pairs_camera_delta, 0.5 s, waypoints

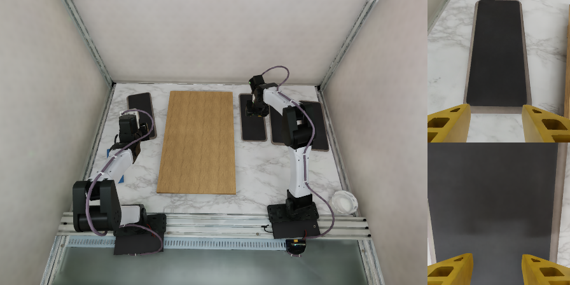R 203 -140 1168, -1 26 97, 100 2 1, 39. L -328 -63 1001, -19 -38 91, 97 -20 13, 40. Camera 979, 1 -49 -87

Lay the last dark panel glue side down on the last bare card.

R: position x=+49 y=+36 z=-119 rotation rx=+25.3 ry=+5.2 rz=+2.3 grip=+31 | L: position x=+0 y=+0 z=+0 rotation rx=+0.1 ry=+0.0 rz=+0.0 grip=-1
